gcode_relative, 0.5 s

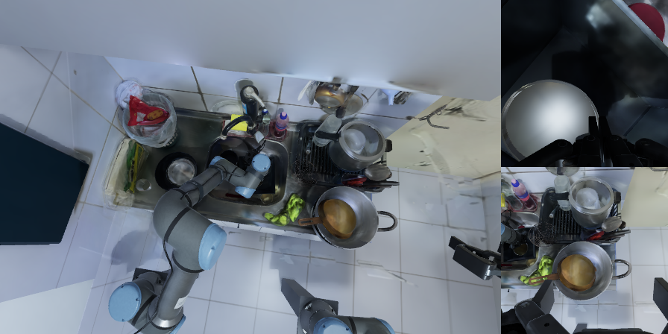R 323 -471 804, 49 2 -87, 4 -100 -1, 88. L 620 -39 36, 14 -1 -99, 76 -64 11, 3. Camera 255 -40 1312, 29 4 -96, 15 -99 0

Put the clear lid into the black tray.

T2 G91 G1 X-0.5 Y0.0 Z-0.3 A0.0 B0.5 C0.0 S20.1
